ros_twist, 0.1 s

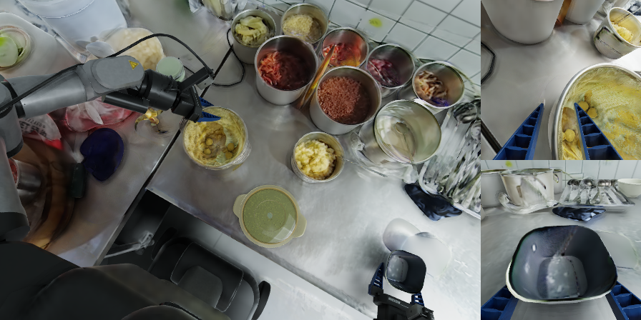R 311 -464 33, 93 11 -36, 12 -99 0, 89. L 463 229 102, 37 -62 -69, -62 -72 32, 41. Camera 223 4 839, 20 11 -97, 49 -87 0

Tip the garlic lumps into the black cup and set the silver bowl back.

right_twist: {linear: {x: 0.000, y: 0.000, z: 0.000}, angular: {x: 0.00, y: 0.00, z: 0.00}}
right_gripper: {position: 0.048}
left_twist: {linear: {x: 0.007, y: 0.000, z: 0.000}, angular: {x: 0.00, y: 0.00, z: 0.00}}
left_gripper: {position: 0.000}
